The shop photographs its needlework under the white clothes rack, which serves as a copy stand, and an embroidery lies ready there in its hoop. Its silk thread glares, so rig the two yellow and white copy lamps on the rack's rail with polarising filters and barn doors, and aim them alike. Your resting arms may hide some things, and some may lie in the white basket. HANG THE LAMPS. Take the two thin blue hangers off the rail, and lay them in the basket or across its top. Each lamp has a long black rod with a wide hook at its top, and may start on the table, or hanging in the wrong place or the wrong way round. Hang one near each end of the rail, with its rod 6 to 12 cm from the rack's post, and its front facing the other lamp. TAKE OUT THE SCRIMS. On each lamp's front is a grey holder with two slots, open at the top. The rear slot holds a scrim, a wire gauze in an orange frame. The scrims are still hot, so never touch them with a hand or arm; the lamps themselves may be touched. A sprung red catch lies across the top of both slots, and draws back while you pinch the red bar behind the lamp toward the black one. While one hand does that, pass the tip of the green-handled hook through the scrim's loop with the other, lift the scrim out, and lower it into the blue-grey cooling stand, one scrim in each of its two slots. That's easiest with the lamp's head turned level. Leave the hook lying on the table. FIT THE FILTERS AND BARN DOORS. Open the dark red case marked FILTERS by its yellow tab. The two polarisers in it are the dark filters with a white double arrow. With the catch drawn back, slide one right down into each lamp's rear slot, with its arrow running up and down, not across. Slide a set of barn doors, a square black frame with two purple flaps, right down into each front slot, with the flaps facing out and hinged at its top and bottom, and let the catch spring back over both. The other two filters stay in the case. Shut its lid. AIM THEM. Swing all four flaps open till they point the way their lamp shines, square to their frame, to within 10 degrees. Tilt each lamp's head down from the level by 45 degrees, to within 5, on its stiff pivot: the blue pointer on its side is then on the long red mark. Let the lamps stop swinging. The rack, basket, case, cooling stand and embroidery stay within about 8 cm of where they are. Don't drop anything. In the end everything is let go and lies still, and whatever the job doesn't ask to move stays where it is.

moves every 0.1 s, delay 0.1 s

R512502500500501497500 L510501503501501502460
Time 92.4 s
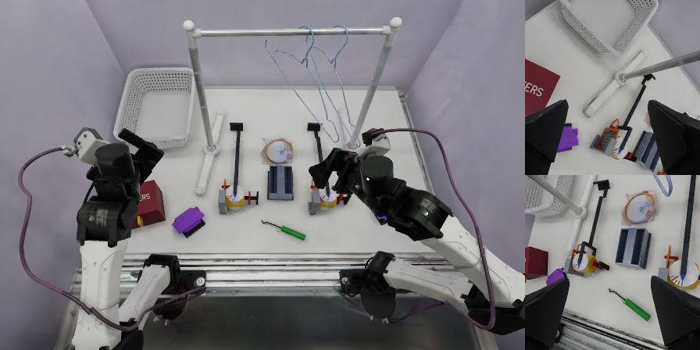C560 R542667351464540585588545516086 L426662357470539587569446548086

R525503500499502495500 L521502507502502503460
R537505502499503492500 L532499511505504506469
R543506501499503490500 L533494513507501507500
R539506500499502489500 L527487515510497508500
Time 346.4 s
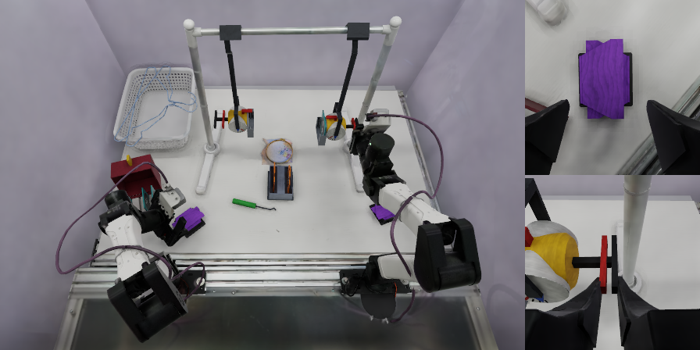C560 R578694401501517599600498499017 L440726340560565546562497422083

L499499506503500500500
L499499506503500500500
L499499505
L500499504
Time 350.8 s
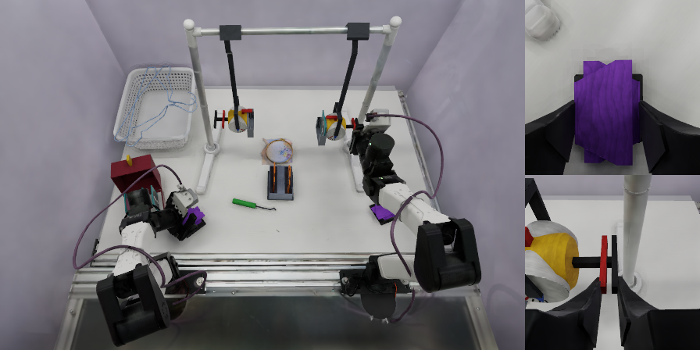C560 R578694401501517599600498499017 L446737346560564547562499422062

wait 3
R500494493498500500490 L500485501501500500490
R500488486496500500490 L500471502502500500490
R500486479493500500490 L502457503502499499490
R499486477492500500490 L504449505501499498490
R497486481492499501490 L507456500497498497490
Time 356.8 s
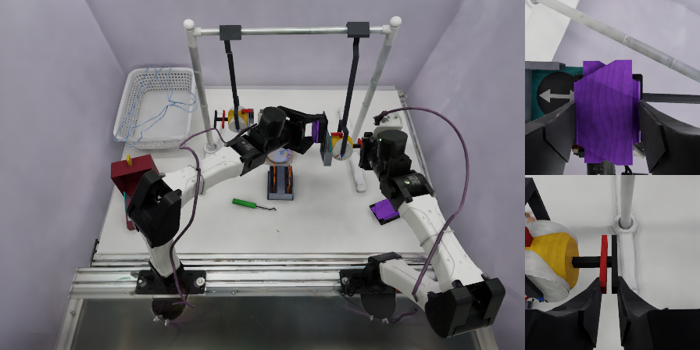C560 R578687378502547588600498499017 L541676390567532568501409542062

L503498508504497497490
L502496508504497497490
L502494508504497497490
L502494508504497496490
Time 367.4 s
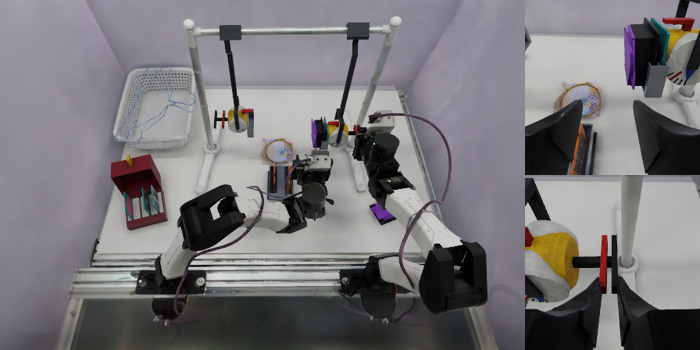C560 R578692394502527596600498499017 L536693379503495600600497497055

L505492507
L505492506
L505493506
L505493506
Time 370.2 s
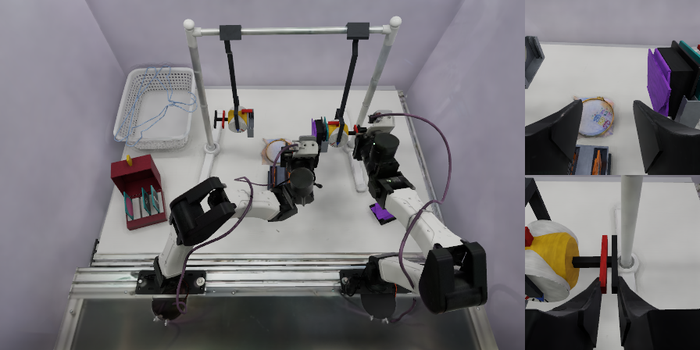C560 R578692394502527596600498499017 L528689388502493600600497498055

L488478503
L491485503
L495492501499502502500
L499495499
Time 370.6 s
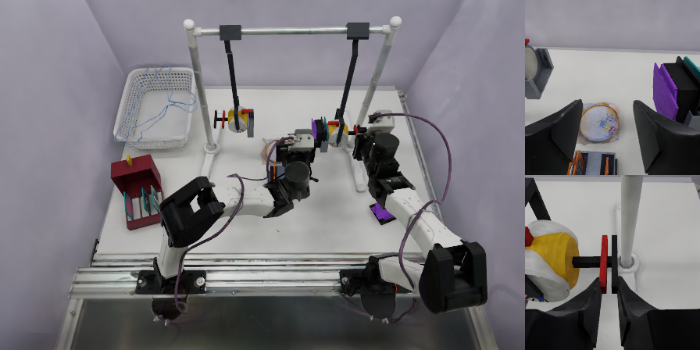C560 R578692394502527596600498499017 L525685390501494600600498498055

L500494498
L499493498
L499492498
L498492498
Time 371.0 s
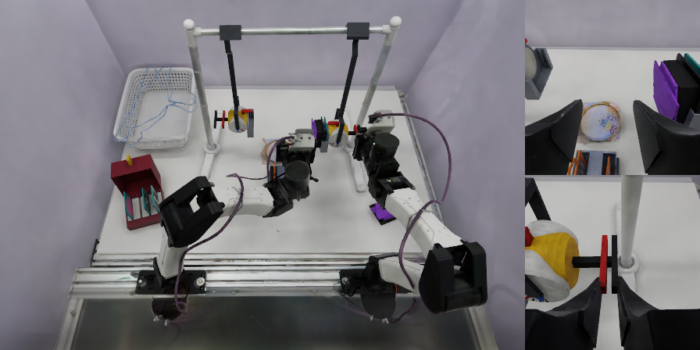C560 R578692394502527596600498499017 L525685389503495600600499497055

L498494498
L499497498
L500502499
L500505500
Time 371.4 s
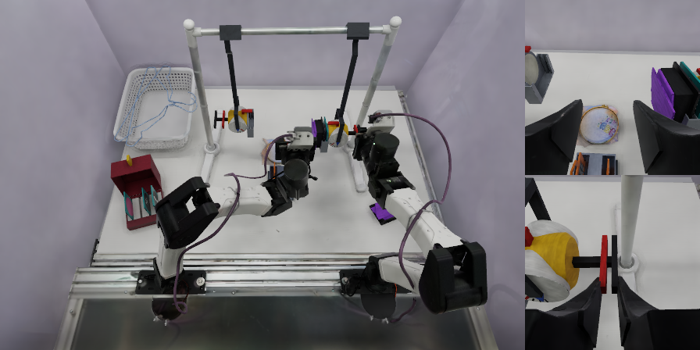C560 R578692394502527596600498499017 L525682389503494600600497497055

L500505500
L500505500
L500505500
L500505500
L500505500
L500504500
L500504500
L501503500
L501503500
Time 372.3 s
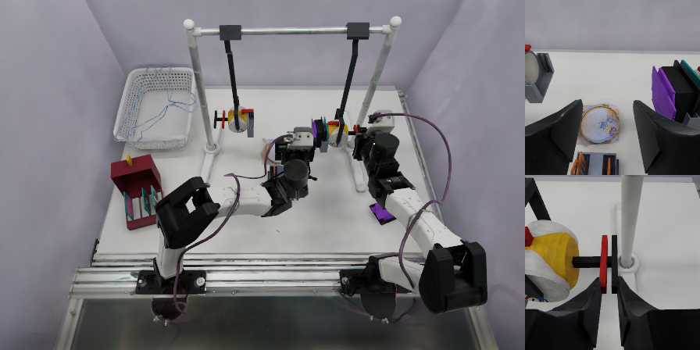C560 R578692394501527596600498499017 L525683389503494600600498497055

L501502500
L500502500
L496498501
L492495501
L487490502
L483484503
L481477503
L480472502502500497500
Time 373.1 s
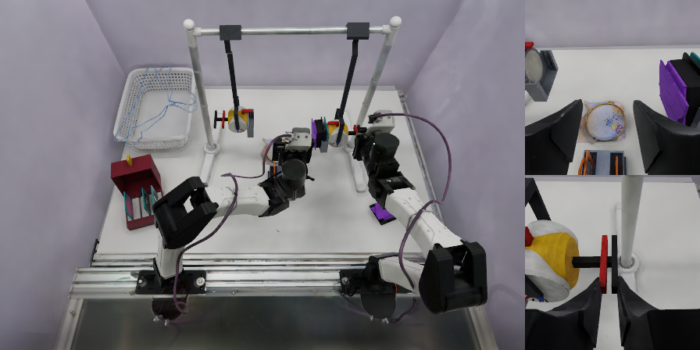C560 R578692394501527596600498499017 L521684390503496600600501497055

L481474502502500497500
L482478502
L482480502
L482480502
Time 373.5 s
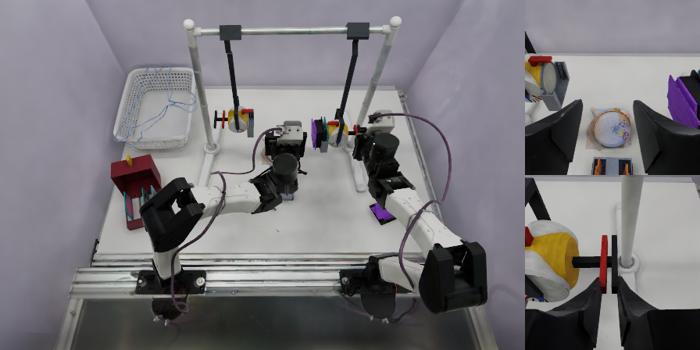C560 R578692394501527596600498499017 L517678391503495600600499497055

L487483501
L491486500
L495490499
L497493499
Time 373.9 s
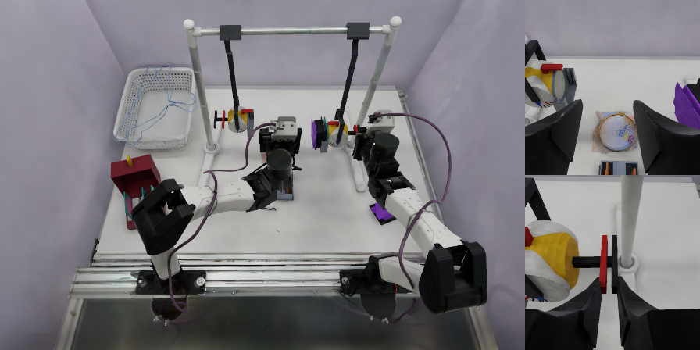C560 R578692394501527596600498499017 L514676391503495600600499497055

L497493499
L497492499
L508495497
L520499494
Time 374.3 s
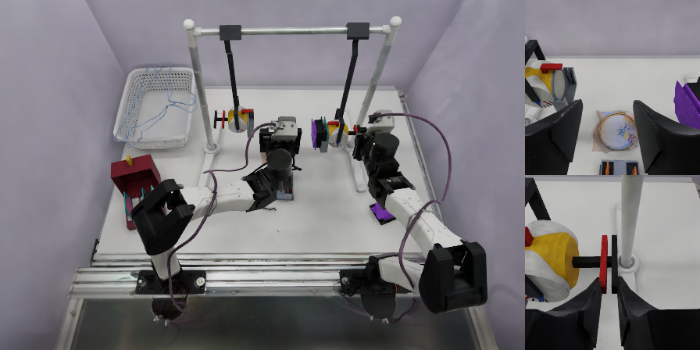C560 R578692394501527596600498499017 L514676391504495600600499496055

L529506494
L535510495
L538517496
L535519497
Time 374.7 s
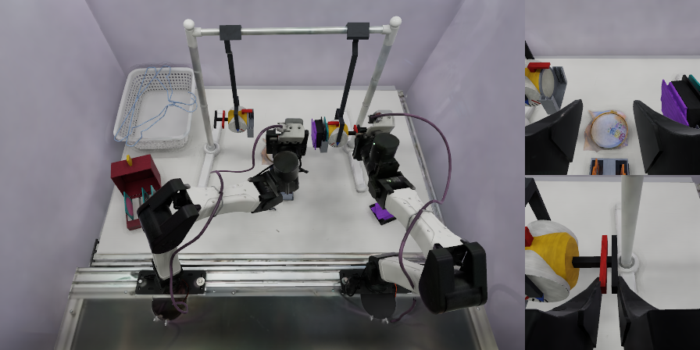C560 R578692394501527596600498499017 L522678389506495600600499494055

L533517497502497499500
L533514497502497498500
L531514496502497498500
L528516496501497499500
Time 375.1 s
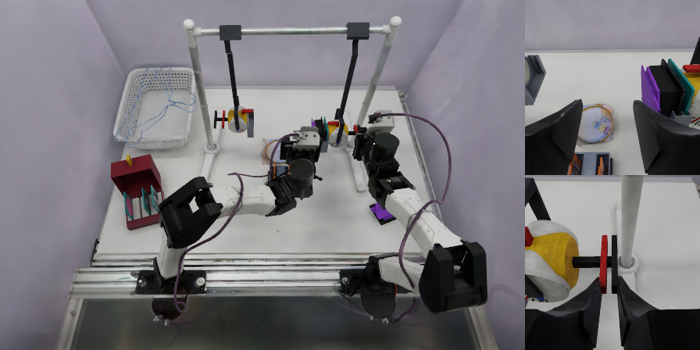C560 R578692394501527596600498499017 L531683388506495600600499494055

L509516499501497498500
L493516502502497498500
L488512502502498498500
L485515500
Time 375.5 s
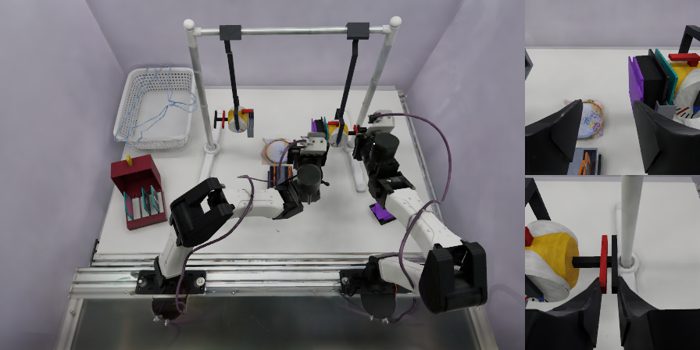C560 R578692394501527596600498499017 L533688387506494600600498494055

L485510501501498498500
L486506500502498498500
L488502500502499498500
L490498499502499497500
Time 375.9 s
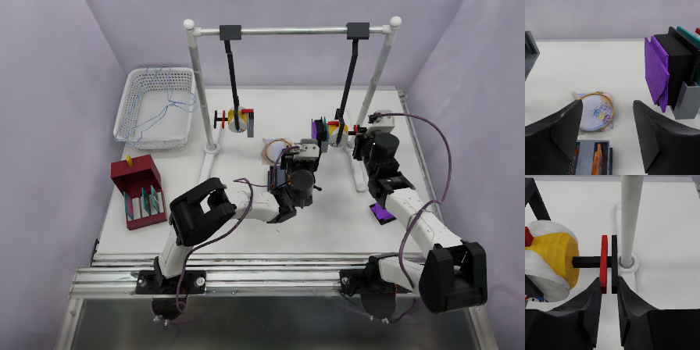C560 R578692394501527596600498499017 L528694387504495600600500496055

L491496499502499497500
L492495499502499497500
L492495500502500497500
L492497500502500498500
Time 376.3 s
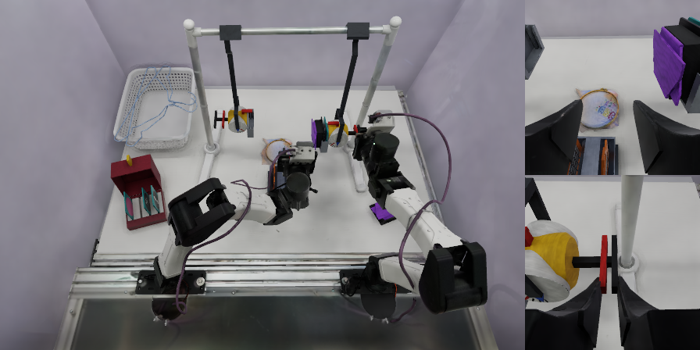C560 R578692394501527596600498499017 L526696387504496600600501496055

L494495500502500498500
L497493501502500497500
L499491500502500497500
L499490501502500497500
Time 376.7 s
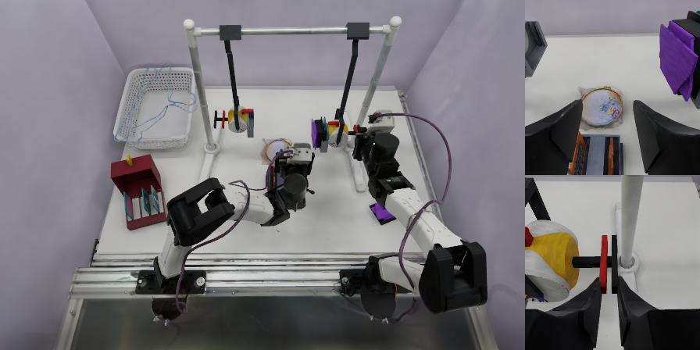C560 R578692394501527596600498499017 L525697387504496600600501496055

L499491501502499497500
L499491501502499497500
L499493501502499497500
L499494500
L499495500
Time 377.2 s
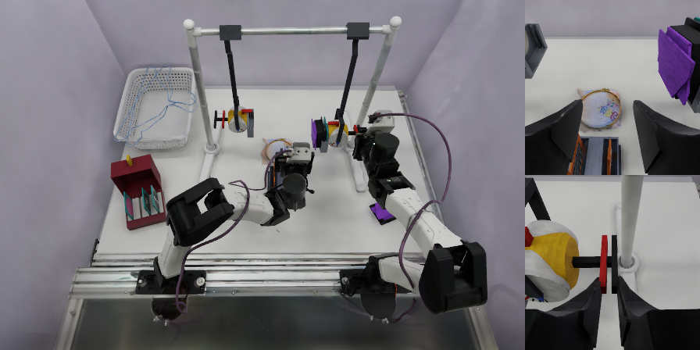C560 R578692394501527596600498499017 L525696387504494600600498496055

L500497500
hold
hold
hold
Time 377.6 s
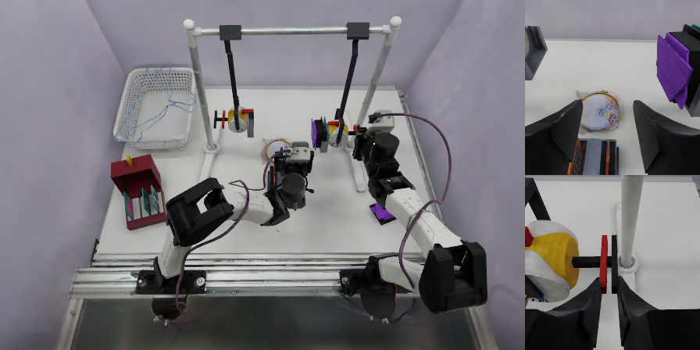C560 R578692394501527596600498499017 L525695387504494600600497496055

L501499489
L503498479
L507493473
L510489471
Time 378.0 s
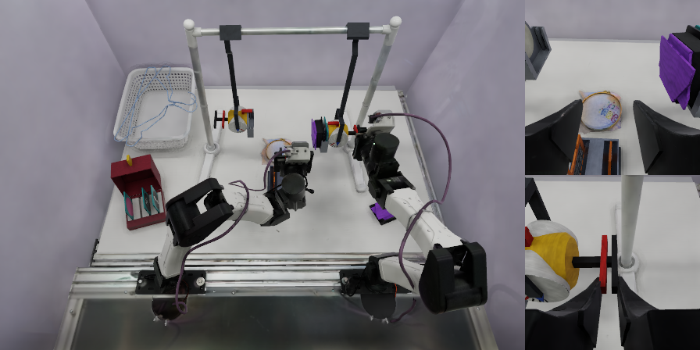C560 R578692394501527596600498499017 L525693384502493600600497498055

L516491481498501502500
L520495494498500504500
L525492502498499504500
L527492506498499504500
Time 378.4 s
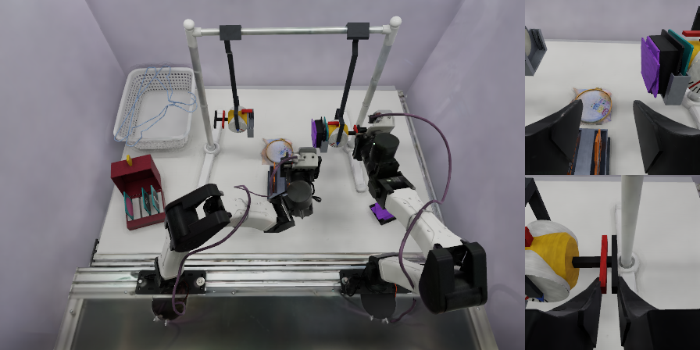C560 R578692394501527596600498499017 L530686380503492600600494496055

L524499508497500506500
L521507510497500508500
L516516507496501509500
L512520506497501509500
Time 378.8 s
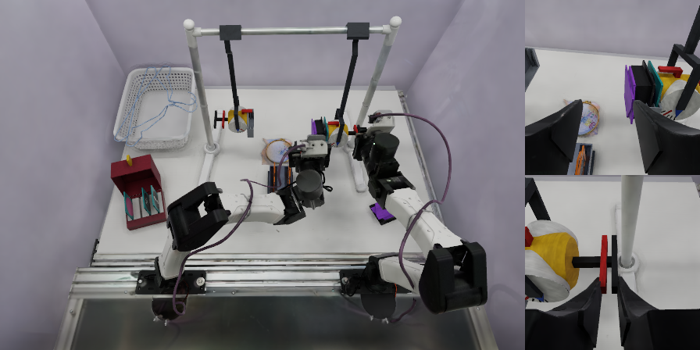C560 R578692394501527596600498499017 L535678382502491600599490497055

L508523504496501509500
L508524504497501508500
L508523503497501508500
L508522503497501507500
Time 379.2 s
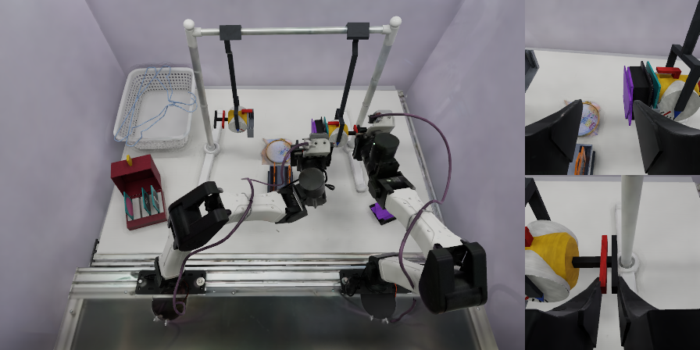C560 R578692394501527596600498499017 L535679382502492600600492497055

L506521514498501505500
L502515523
L494504524501501498500
L489495520502501495500
